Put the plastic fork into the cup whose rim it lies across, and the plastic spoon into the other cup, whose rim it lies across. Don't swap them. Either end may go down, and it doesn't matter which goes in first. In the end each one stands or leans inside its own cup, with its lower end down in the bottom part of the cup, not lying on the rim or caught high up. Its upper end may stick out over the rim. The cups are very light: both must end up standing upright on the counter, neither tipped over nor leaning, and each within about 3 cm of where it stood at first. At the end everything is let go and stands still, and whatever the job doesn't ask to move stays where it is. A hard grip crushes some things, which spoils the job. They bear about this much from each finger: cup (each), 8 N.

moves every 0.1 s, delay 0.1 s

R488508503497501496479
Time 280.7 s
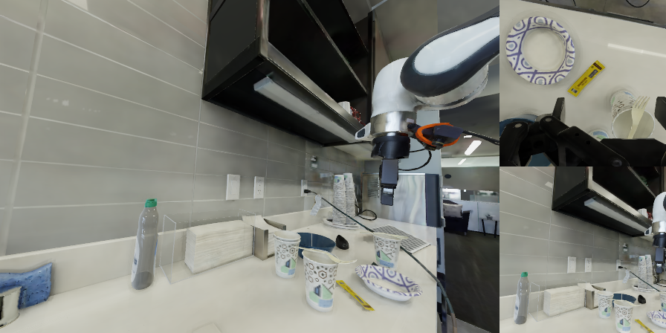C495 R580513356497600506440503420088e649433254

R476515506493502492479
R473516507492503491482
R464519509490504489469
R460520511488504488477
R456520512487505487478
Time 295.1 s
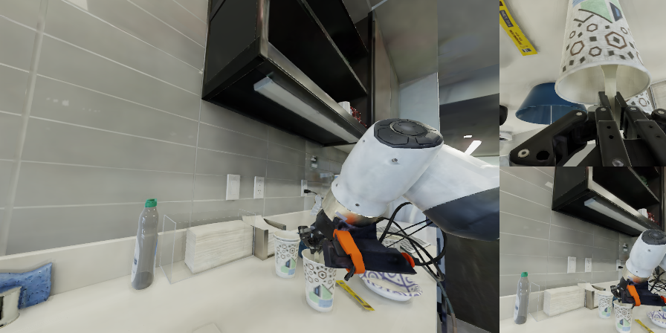C495 R541545365497571571400498497011e624431272

R508509502505503497490
R508507502505502497490
R507504502504502497514
R507501503503501497514
R507499503503501498514
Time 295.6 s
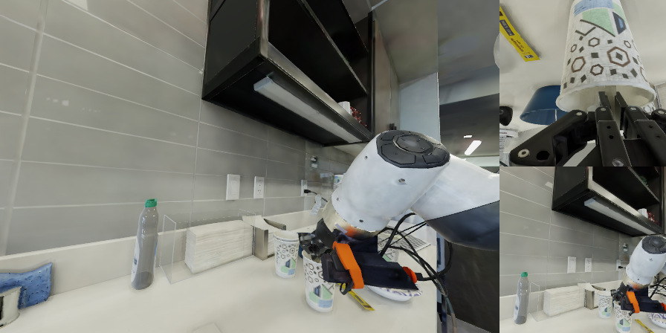C495 R541548365499568573400498500015e622431274

R507497504503501498505
R507497504503501497500
R506498503502500498500
R504499501
R503499501
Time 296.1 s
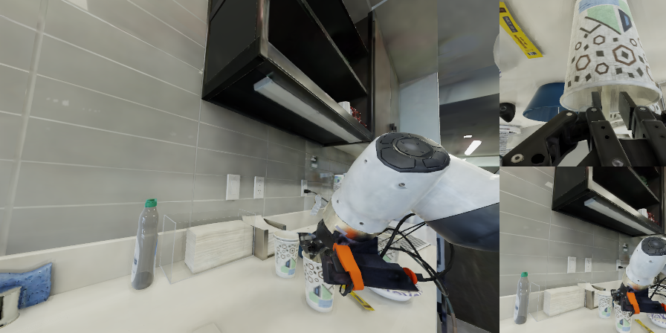C495 R542548366500567574400499501025e622431274

R502499500
hold
hold
hold
hold
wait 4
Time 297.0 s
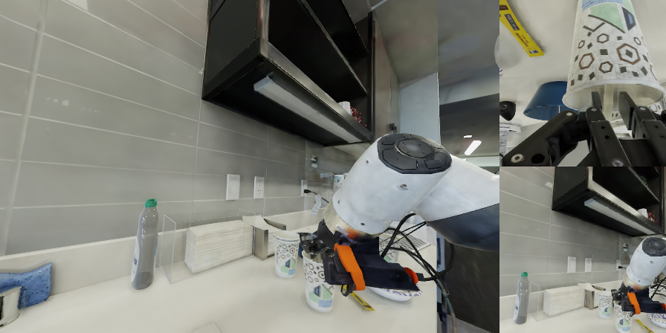C495 R543548366500567575400500500025e622431273

hold
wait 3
R499488497494500500500
R499474494488500500500
R502461495480498500500
R504449498477496501500
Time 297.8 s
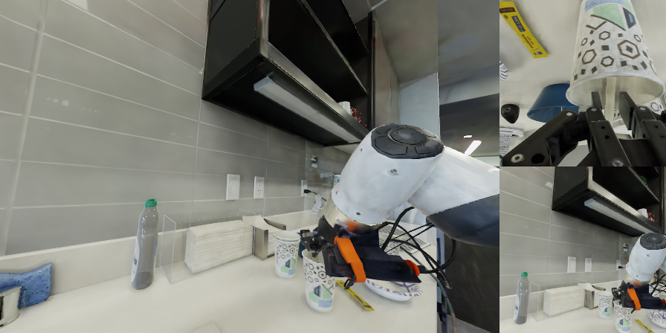C495 R543545365502571570400501502025e624431271

R513454508476491501500
R521465516477486501500
R517481514483488501500
R518494519486487501500
R518502522486485500500
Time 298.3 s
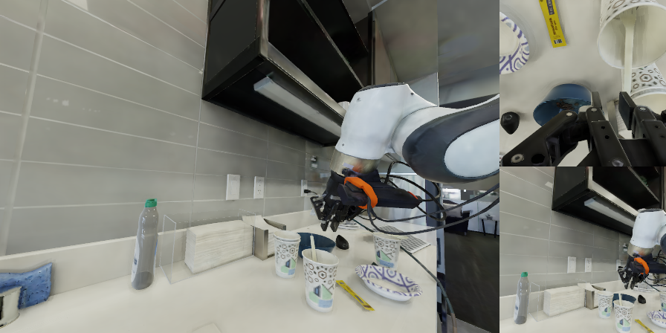C495 R552531369498587549400502493025e635430264

R517504523487485500500
R520503528486485500500
R522502531486484499500
R519503530487485498500
R521503532486485496500
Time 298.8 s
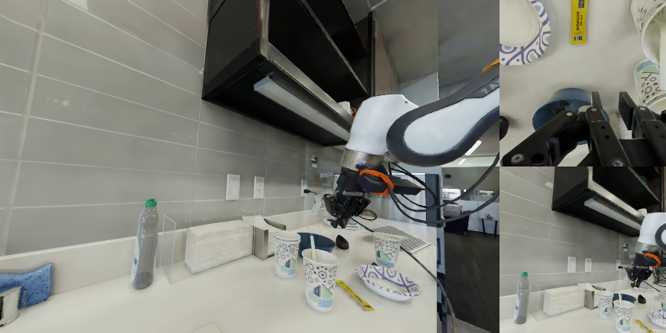C495 R563531377491593535403500476025e638431268

R522504533485485495500
R519504531486486495500
R520504534486485495500
R522504535486484494500
R519504534487485495500
